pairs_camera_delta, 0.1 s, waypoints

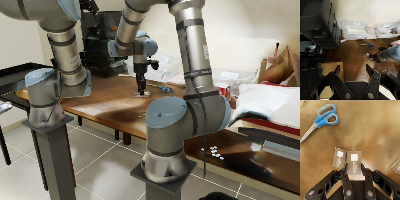R -50 -45 1296, 0 92 40, 24 39 -89, 48. L -307 -422 1229, 27 66 70, 83 22 -52, 88. Camera 520, 0 -92 -40

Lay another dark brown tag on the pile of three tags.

R: position x=-43 y=-18 z=+62 rotation rx=-0.5 ry=+11.9 rz=+5.1 grip=-10
